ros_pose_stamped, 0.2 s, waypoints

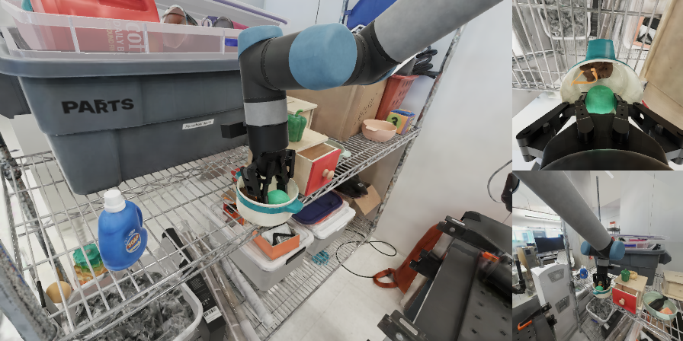R 622 60 40, -26 -2 -97, 10 -100 -1, 49. Camera 358 372 345, 61 -60 -51, -66 -75 9
pose: {position: {x: 0.6216, y: 0.0598, z: 0.0395}, orientation: {x: 0.990, y: 0.049, z: -0.131, w: 0.002}}
gripper: {position: 0.0487}

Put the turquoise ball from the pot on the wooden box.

pose: {position: {x: 0.6221, y: 0.0597, z: 0.0426}, orientation: {x: 0.990, y: 0.049, z: -0.132, w: 0.003}}
gripper: {position: 0.0083}
